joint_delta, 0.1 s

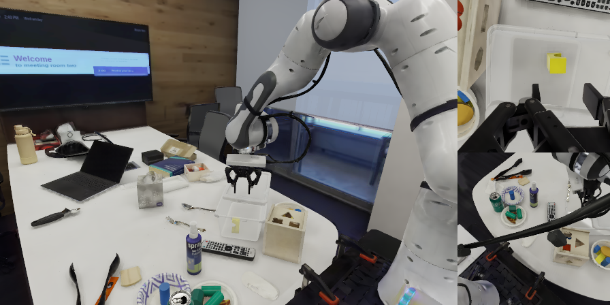R joints 2 32 -7 -117 5 150 37, 594 -46 202, 0 0 -100, 72 69 0, 51. Camera -31 578 669, 71 -62 -33, -65 -76 3

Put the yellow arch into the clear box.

R499504501505501501499499
